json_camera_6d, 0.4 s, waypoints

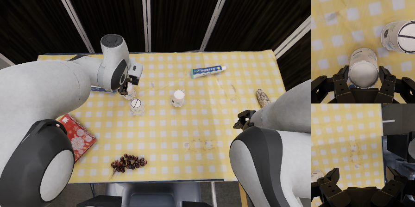R 256 118 539, -1 40 91, -7 91 -40, 85. L -141 -82 863, 0 37 93, -21 91 -36, 56. Camera 853, 0 -37 -93
{"right": {"position": [0.256, 0.118, 0.539], "rotation": [0.997, 0.070, -0.016, -0.070, 0.912, -0.404], "gripper": 0.085}, "left": {"position": [-0.141, -0.082, 0.863], "rotation": [0.978, 0.193, -0.074, -0.207, 0.908, -0.365], "gripper": 0.056}}

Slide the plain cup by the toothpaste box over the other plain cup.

{"right": {"position": [0.256, 0.118, 0.539], "rotation": [0.997, 0.070, -0.016, -0.070, 0.912, -0.404], "gripper": 0.085}, "left": {"position": [-0.140, -0.078, 0.874], "rotation": [0.978, 0.193, -0.072, -0.206, 0.909, -0.362], "gripper": 0.056}}
